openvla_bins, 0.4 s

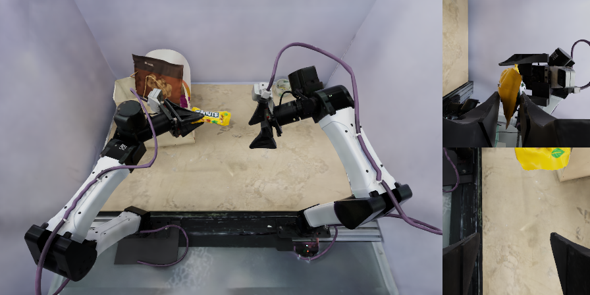R 95 -46 633, -88 24 42, 5 -81 58, 87. L -70 -91 628, 81 -44 39, 10 -55 -83, 23. Camera 857, 0 -48 -88

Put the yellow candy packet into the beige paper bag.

136 127 126 131 146 146 253 108 98 114 131 104 133 54
